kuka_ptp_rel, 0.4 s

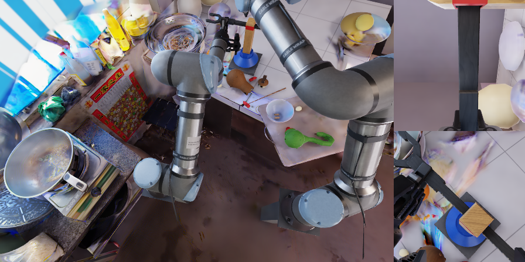R joints -58 -122 -53 -75 90 -2, 752 0 364, 29 19 -94, 54 -84 0, 88. L joints -93 -138 -93 51 91 89, 822 131 261, 100 -5 0, 0 -1 -100, 17. Camera -108 3 973, 38 19 -91, 21 -97 -11

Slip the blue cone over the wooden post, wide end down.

L: PTP_REL {A1 -1.56, A2 -0.11, A3 0.33, A4 -0.21, A5 1.56, A6 0.01}
L: GRIP(0.3)
